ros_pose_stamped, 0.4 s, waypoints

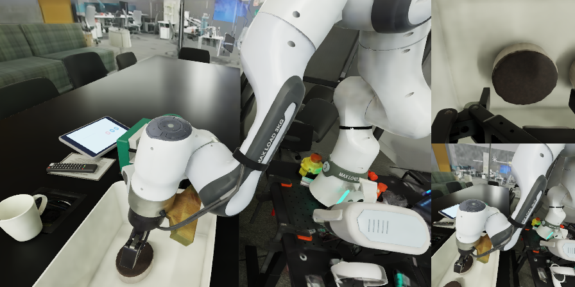R 571 266 90, 20 0 -98, 6 100 1, 89. Camera 429 561 583, -1 -86 -52, -99 -6 13
pose: {position: {x: 0.5706, y: 0.2657, z: 0.0902}, orientation: {x: 0.029, y: 0.995, z: 0.000, w: 0.099}}
gripper: {position: 0.0888}

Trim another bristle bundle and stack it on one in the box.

pose: {position: {x: 0.4995, y: 0.1766, z: 0.2326}, orientation: {x: 0.013, y: 0.996, z: -0.004, w: 0.086}}
